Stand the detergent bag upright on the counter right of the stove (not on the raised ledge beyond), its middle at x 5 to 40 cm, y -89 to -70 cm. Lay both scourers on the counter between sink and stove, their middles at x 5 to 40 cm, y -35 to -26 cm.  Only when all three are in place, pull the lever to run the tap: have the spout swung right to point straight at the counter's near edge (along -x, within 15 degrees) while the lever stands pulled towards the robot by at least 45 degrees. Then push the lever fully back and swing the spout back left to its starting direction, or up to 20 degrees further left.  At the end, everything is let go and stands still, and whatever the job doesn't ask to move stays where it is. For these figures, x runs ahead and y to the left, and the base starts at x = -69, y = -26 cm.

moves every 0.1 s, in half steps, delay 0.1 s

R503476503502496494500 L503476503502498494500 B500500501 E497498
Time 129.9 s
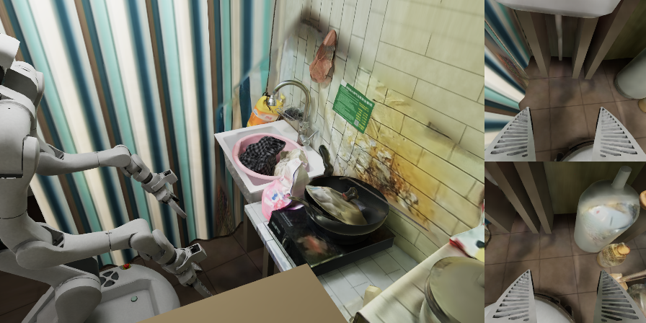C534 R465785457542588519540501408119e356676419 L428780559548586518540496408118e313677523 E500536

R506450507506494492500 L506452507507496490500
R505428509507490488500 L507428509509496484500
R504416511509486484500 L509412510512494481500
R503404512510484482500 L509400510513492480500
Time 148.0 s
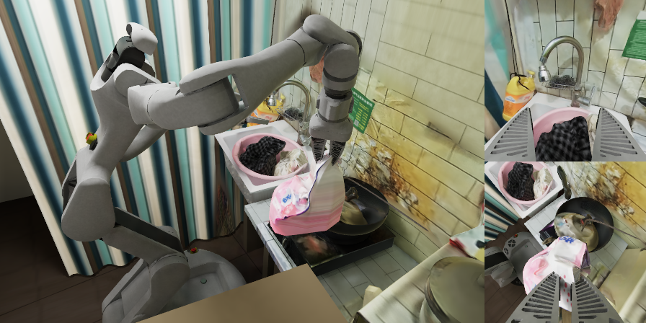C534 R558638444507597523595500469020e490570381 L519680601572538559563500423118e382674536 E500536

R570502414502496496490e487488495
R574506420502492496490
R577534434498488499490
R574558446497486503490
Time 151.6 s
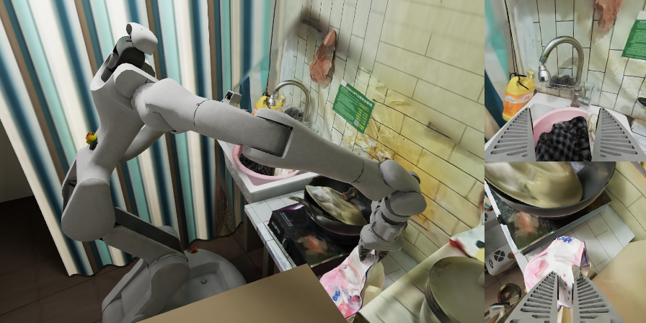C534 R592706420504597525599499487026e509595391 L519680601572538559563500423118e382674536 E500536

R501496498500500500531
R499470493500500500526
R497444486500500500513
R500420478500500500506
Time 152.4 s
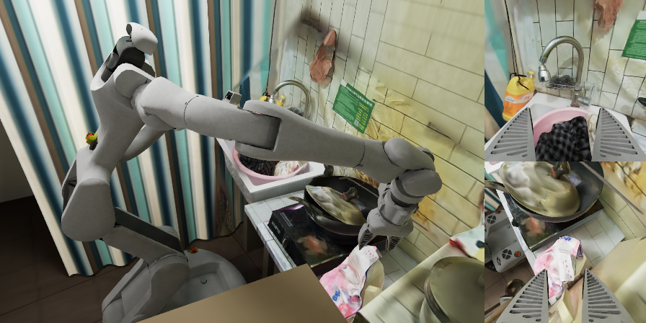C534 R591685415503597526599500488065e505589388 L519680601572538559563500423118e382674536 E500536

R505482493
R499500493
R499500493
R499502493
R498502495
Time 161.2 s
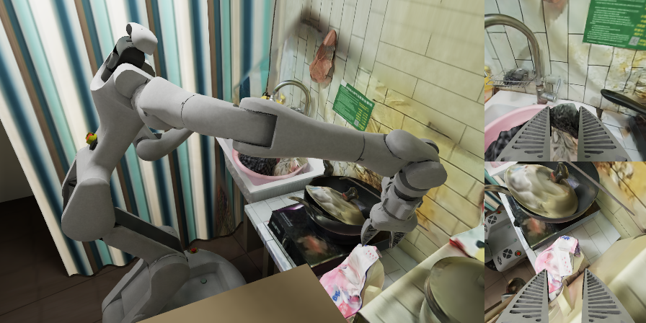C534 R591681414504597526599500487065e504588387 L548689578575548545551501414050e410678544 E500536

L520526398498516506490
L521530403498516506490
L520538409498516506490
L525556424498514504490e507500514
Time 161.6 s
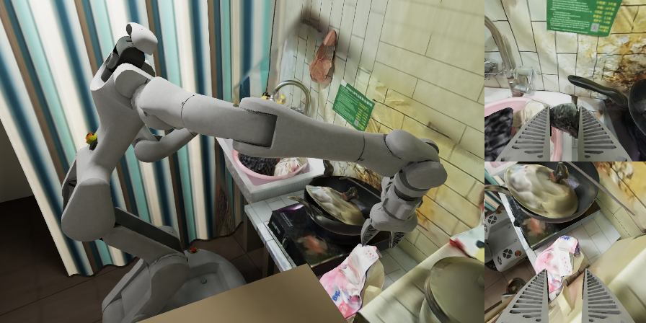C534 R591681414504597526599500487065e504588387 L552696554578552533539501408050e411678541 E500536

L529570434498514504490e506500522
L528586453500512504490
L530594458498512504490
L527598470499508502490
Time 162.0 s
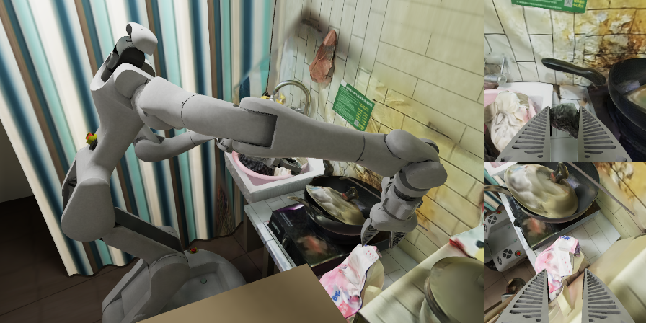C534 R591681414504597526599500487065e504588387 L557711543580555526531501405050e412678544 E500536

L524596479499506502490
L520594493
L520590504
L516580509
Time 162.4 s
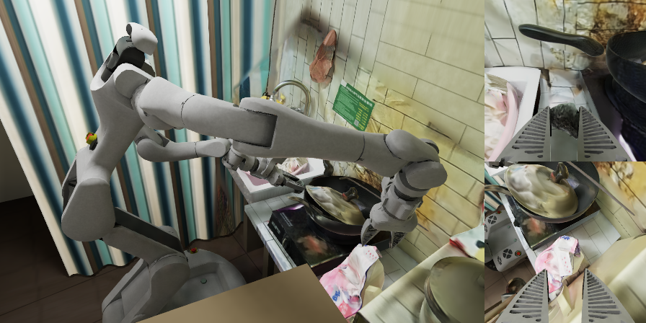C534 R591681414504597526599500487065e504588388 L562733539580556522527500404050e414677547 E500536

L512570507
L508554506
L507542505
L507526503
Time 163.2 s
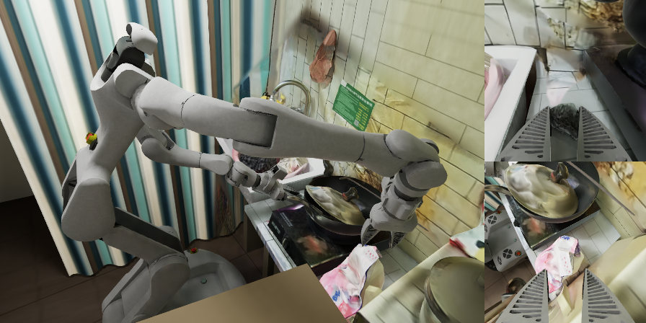C534 R591681414504597526599500487065e504588387 L564748540580556523527500404050e418677548 E500536

L504496502
L504496502
hold
L502498501501500498504
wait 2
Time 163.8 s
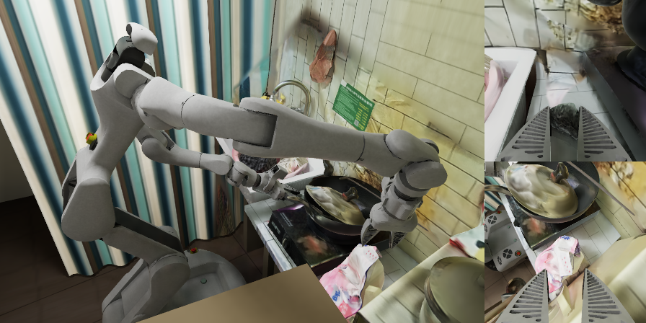C534 R591681414504597526599500487065e504588387 L564748540580555523527500404050e418677548 E500536

hold
hold
L493486497500500500525
L485470494500500500525
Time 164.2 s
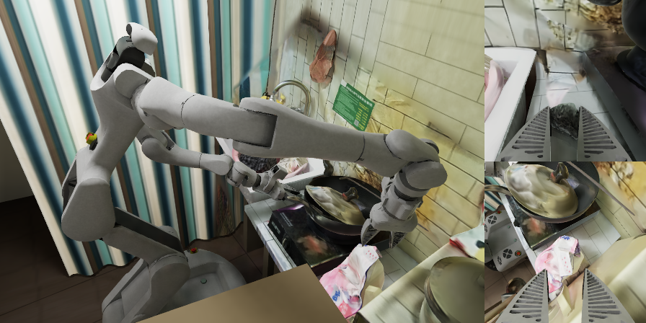C534 R591681414504597526599500487065e504588387 L564747540580555523527500404054e417677548 E500536

L473446491500500500515
L463428489
L464430487
L466438488
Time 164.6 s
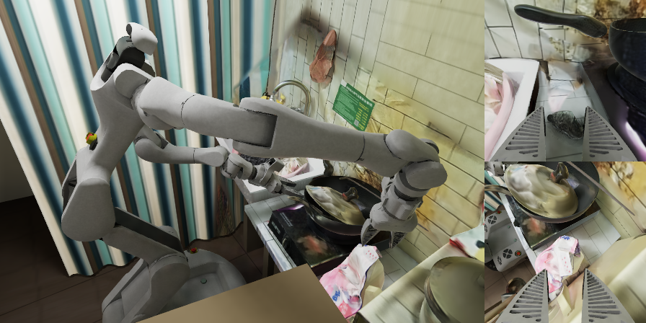C534 R591681414504597526599500487065e504588387 L559735538581555523527500404073e412678547 E500536

L479466493
L492492499
L497502501
hold
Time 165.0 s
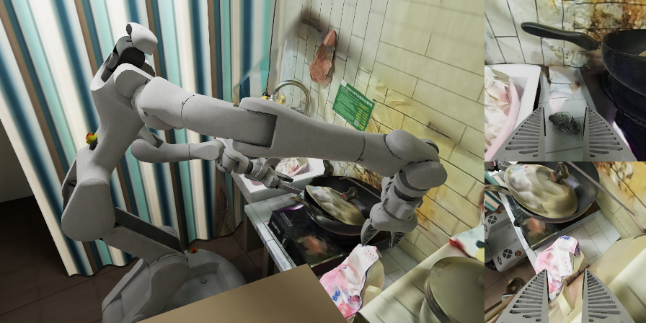C534 R591681414504597526599500487065e504588387 L556729537580555522527500404073e408678546 E500536

hold
L489474511503500499500
L480448518502500496500
L468422526503500493500
L461408532504500491500
L458410539504500491500
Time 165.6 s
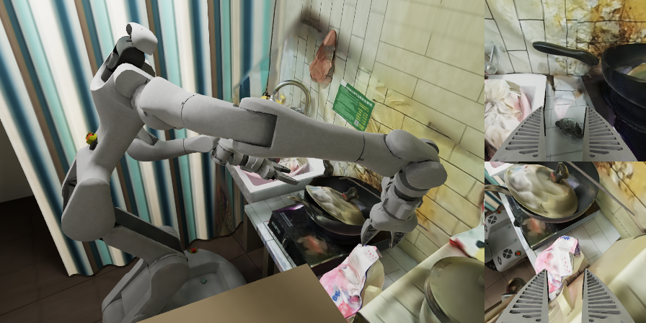C534 R591681414504597526599500487065e504588387 L552716540583551523527501404073e402678548 E500536

L457416547502500490500
L456436564501504492500
L455454579501504492500
L454466587503504493500
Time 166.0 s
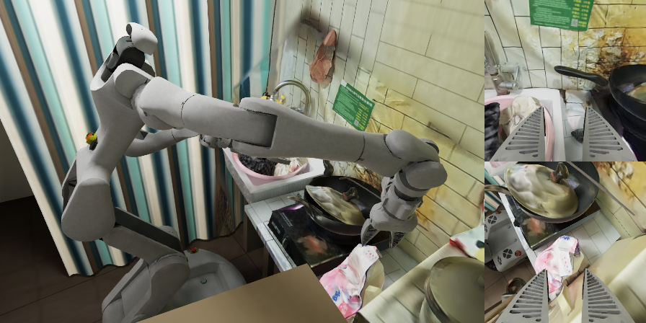C534 R591681414504597526599500487065e504588387 L543699556587544524526501403073e389675555 E500536

L454468587503506493500
L455468588503506493500
L455468588501506492500e426460528
L455470588500506494500e429460521
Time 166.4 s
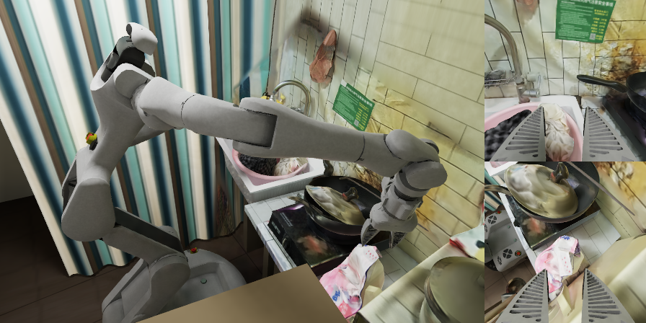C534 R591681414504597526599500487065e504588387 L535693574589539522523501403073e376669564 E500536

L454472585500506494500
L456470586501506492500
L455472588501504492500
L455474589500504494500
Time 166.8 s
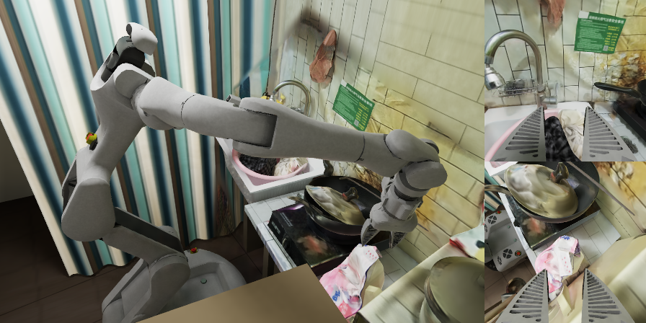C534 R591681414504597526599500487065e504588387 L526685593592533519520501402073e364660568 E500536

L456472590500504494500
L468474595501506492500
L478476597501506492500
L492478603500506494500
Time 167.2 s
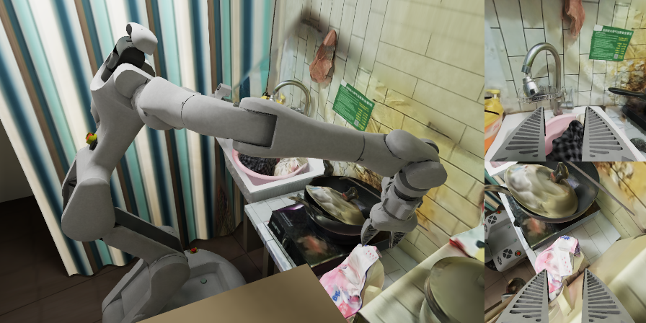C534 R591681414504597526599500487065e504588387 L517679616595528516516501401073e358654572 E500536

L507478604500506494500
L529484588500506494500
L545488568500504496500
L565496542502502496496
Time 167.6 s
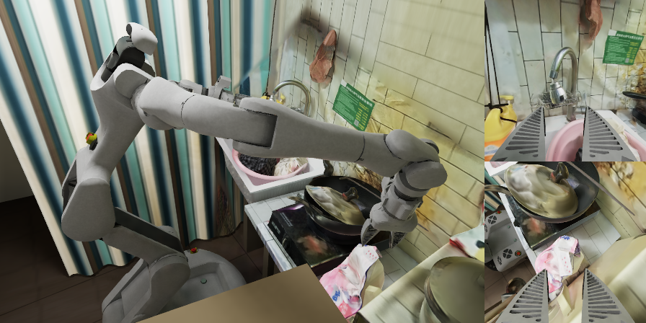C534 R591681414504597526599500487065e504588387 L522678633596526512512500401073e365653581 E500536

L575502522
L569500517501500498490
L559498515501500498493
L544500514501498498492e542516509
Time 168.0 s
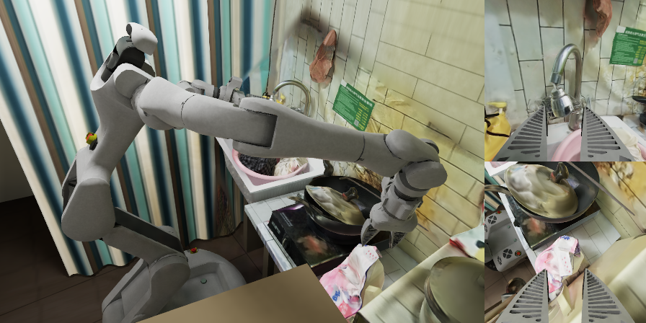C534 R591681414504597526599500487065e504588387 L535680635596525510511500401062e376655587 E500536

L532496511501498498495e532514502
L517496505
L506498502
hold
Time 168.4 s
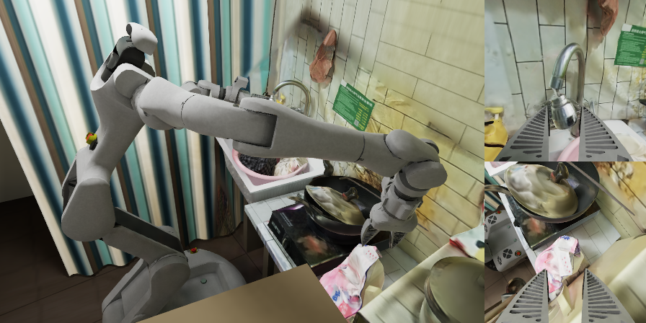C534 R591681414504597526599500487065e504588387 L539680637596524512512501401057e380657588 E500536

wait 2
L499498487500496500500
L499498471500492500500
L499502454498490499500
L499502445498488499500
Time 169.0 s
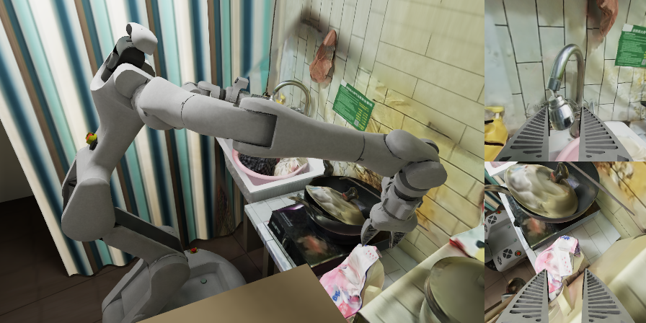C534 R591681414504597526599500487065e504588387 L539680634596524516516501401057e380658585 E500536

L501502444498486499500
L506502444498484499500
L509500447498484499500
L511498448500486500500
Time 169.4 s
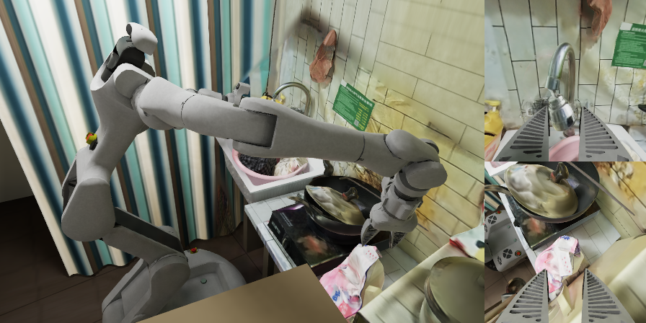C534 R591681414504597526599500487065e504588387 L540680623593524526527501404057e379664577 E500536

L512498455500488500500
L512496460499488497500
L513496469499488497500
L513496473498490499500
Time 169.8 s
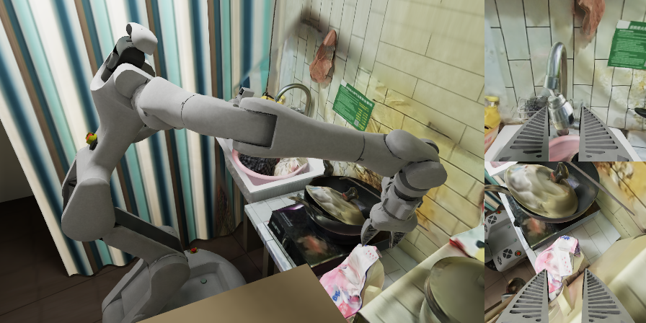C534 R591681414504597526599500487065e504588387 L543681614591524535536501407057e382668571 E500536

L509496484500494500507
L506494492500498500507
L501496498500498500518
L500496500501500498515
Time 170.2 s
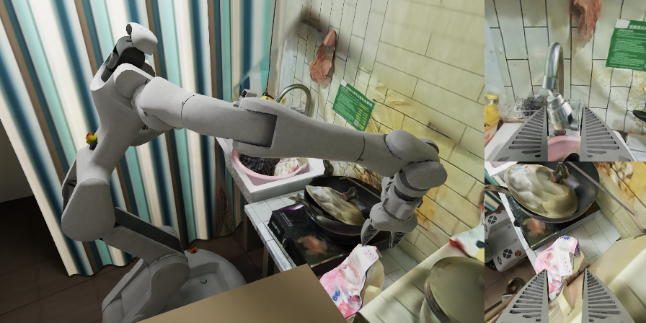C534 R591681414504597526599500487065e504588387 L544680611589524538539500408065e385671568 E500536

L500498500501500498507
hold
hold
hold
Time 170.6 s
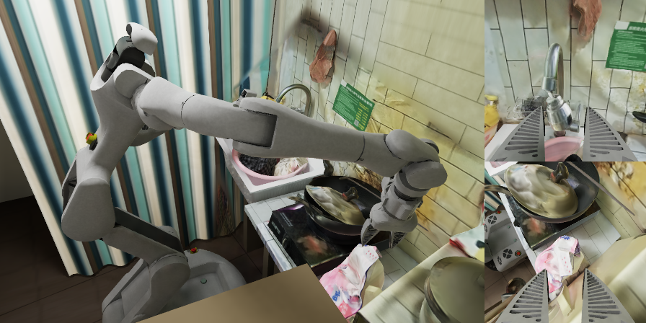C534 R591681414504597526599500487065e504588387 L545680611589523538539500408075e384670567 E500536

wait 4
L482494492
L463490485
L442486478
L430486471
L430492491497500503500
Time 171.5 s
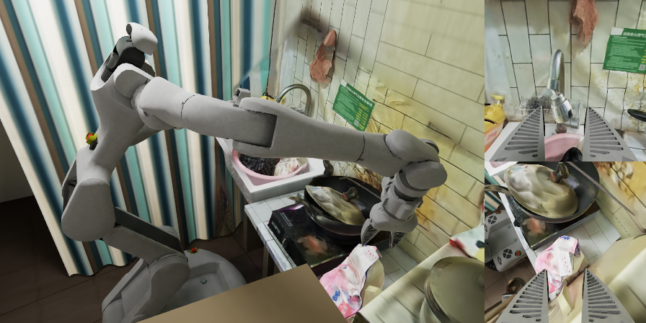C534 R591681414504597526599500487065e504588387 L536677608589523539539501408075e377669565 E500536

L434496514496500505500
L445502549497500507500
L454508574496500509500
L473510586495500511500
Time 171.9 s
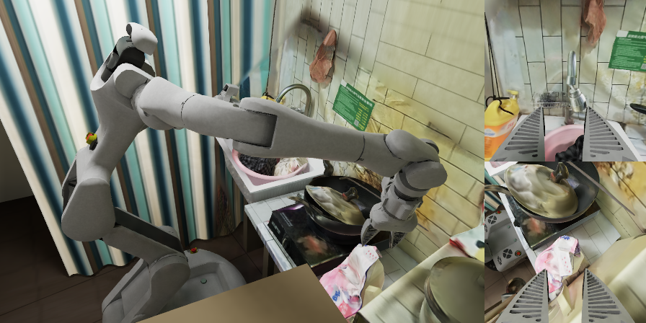C534 R591681414504597526599500487065e504588387 L523675615588526539540501408075e367664564 E500536

L489510591494500510500
L522508589494498510506
L548510584495498513506
L571500570492498518500
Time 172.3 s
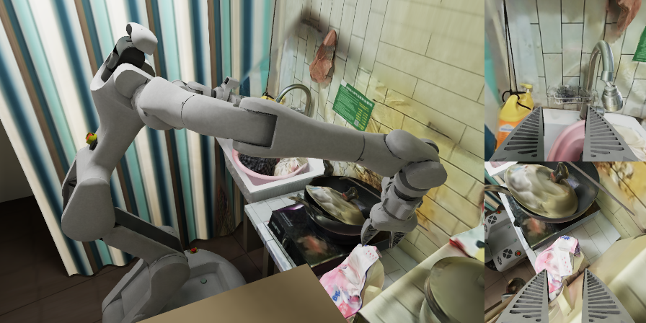C534 R591681414504597526599500487065e504588387 L524680635584537539541500409079e378663575 E500536

L587496557490496524500
L595488543487496527500
L596482540487494527500
L590476528487494527500
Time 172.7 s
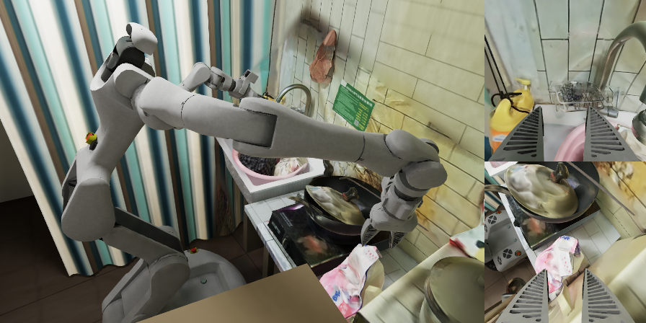C534 R591681414504597526599500487065e504588387 L541684643573558536544500410079e406657592 E500536

L577474529486494529500e610354610
L557482536484492533500e607346592
L547476548484488533500e615342567
L535464547490488524500e597366538
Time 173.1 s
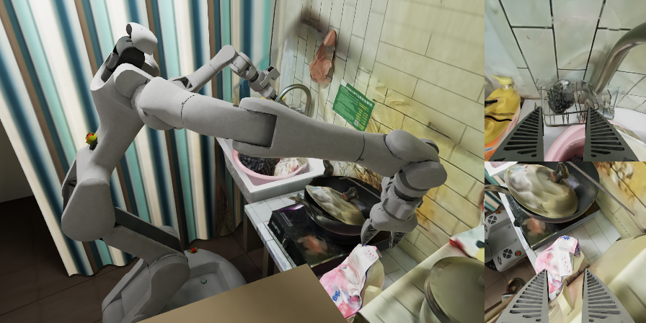C534 R591681414504597526599500487065e504588387 L553687642559575530545500411079e427639606 E500536

L529464529491492518500
L524478514489494517500
L523484503487494516500
L522482500488494513500
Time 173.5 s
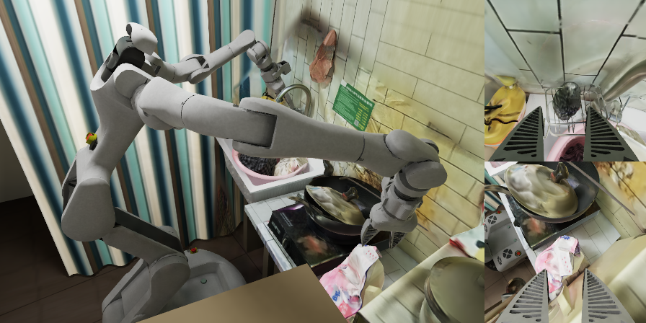C534 R591681414504597526599500487065e504588387 L557686647543586527550502414079e444616609 E500536

L520480498491496511500
L516482498496498505500
L513476499
L505492498
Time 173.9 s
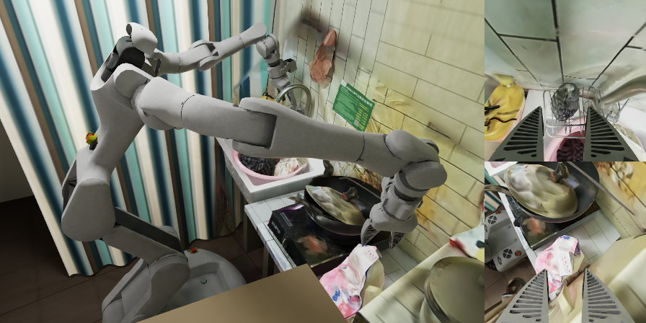C534 R591681414504597526599500487065e504588387 L559685647537590524553501415079e454602606 E500536

L504496495
L504496495
L504496495
L503498497
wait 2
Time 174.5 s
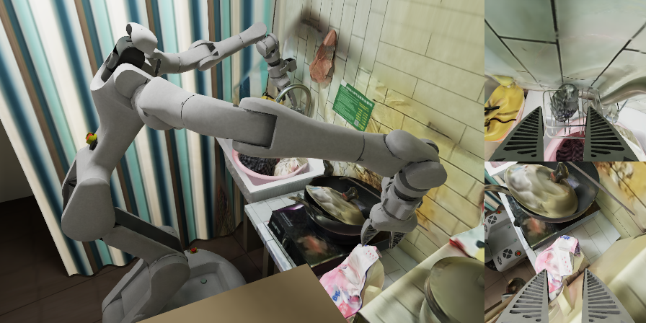C534 R591681414504597526599500487065e504588387 L559684647537590524553501415079e455602606 E500536

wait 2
L510508502
L519518506
L521520506498500499500
L523520507
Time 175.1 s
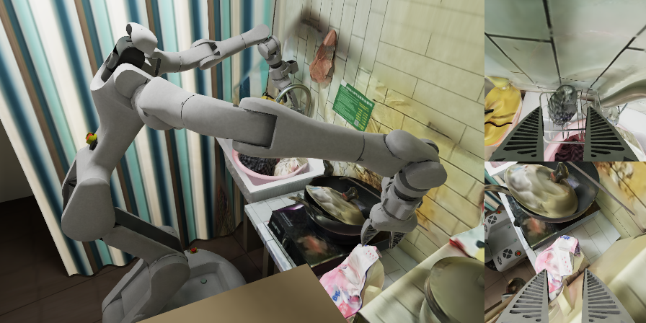C534 R591681414504597526599500487065e504588387 L563688647537590522552500414079e457600604 E500536

L513522505
L506520502
L499528502
L496530500
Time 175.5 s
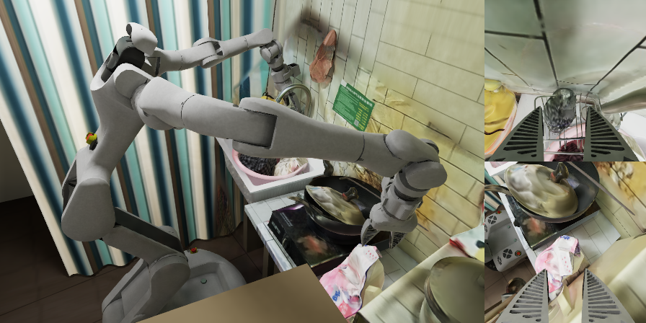C534 R591681414504597526599500487065e504588387 L565692648538590522552499415079e460598602 E500536

L496528500
L495524502e497498503
L494518504e497494503
L497504512
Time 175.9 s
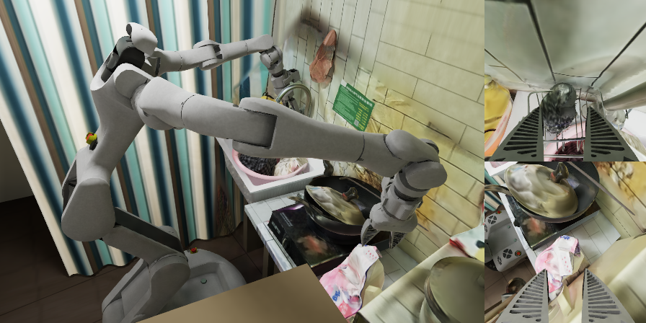C534 R591681414504597526599500487065e504588387 L564697647537590522552499414079e461600602 E500536

L500504506
L497508501
L497504501
L497504501
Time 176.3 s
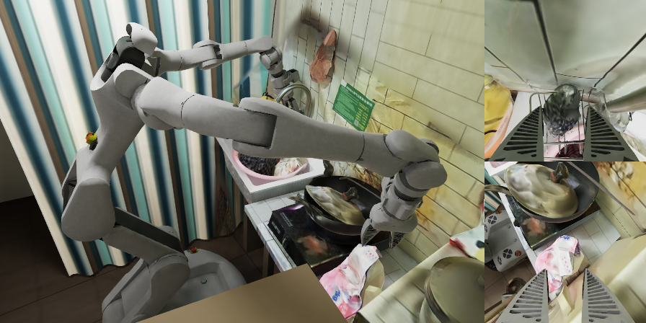C534 R591681414504597526599500487065e504588387 L564698647538590522552500415079e461599602 E500536

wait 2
L497502503
L497502503
hold
L499502502500500500460
L499502502500500500460
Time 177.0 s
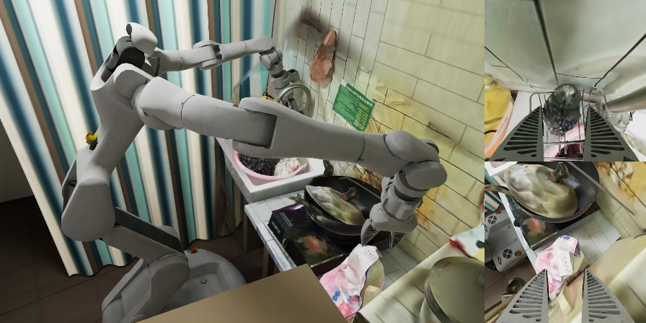C534 R591681414504597526599500487065e504588387 L564698647538590522552499415060e461600602 E500536

L497500501502500501460
L501500498500502500460
L501500498500502500460
L499498502500500500460
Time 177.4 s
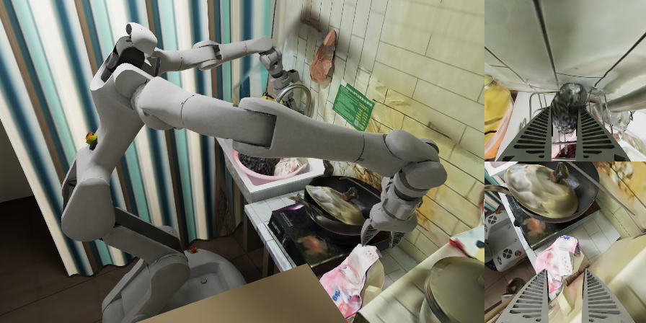C534 R591681414504597526599500487065e504588387 L564698648538590522552500414044e460600602 E500536

hold
hold
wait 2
L499492502
L498486506
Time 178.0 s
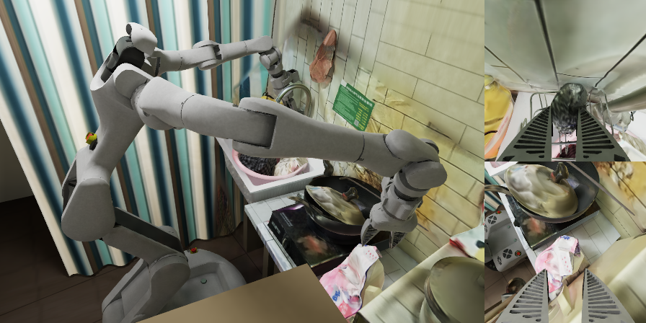C534 R591681414504597526599500487065e504588387 L564698648538590522552500414044e460599602 E500536

L497472507
L497464507
L495452507501500498490
L492446503502500496490
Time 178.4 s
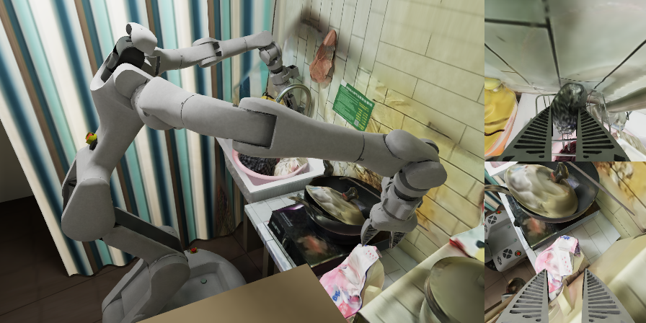C534 R591681414504597526599500487065e504588387 L564692649538590522552499414044e459597603 E500536

L478452500504504495490
L463460496507506494490e419530549
L451480497507508494490e412526546
L449484509507504492490
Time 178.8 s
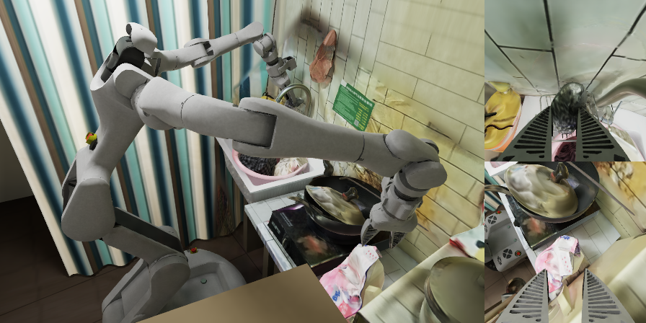C534 R591681414504597526599500487065e504588387 L560681646543587522548498412044e448601610 E500536

L467496508506502496490
L482508506
L497504503
hold
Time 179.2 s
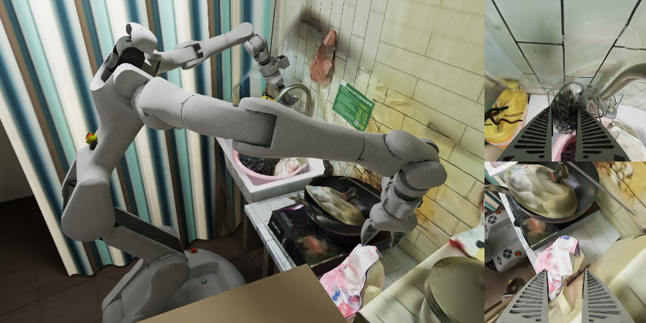C534 R591681414504597526599500487065e504588387 L555680647546585524547500412044e438604614 E500536

hold
L474504494
L449506488500502500490
L419520482502506501490
L402526475502506501490e391486518
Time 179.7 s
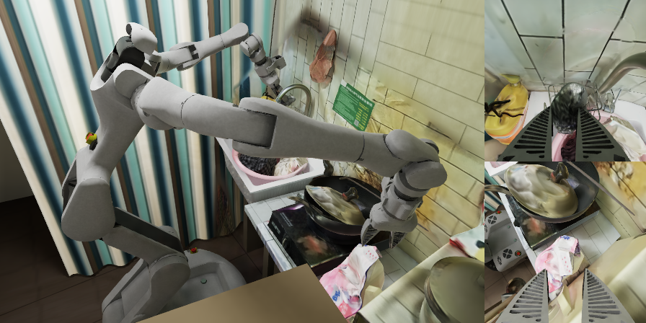C534 R591681414504597526599500487065e504588387 L549680645548585523545499411043e431605616 E500536

L393542467501506503490e387474512
L397536473502506501490
L400552459503506503490
L404560450503506503490
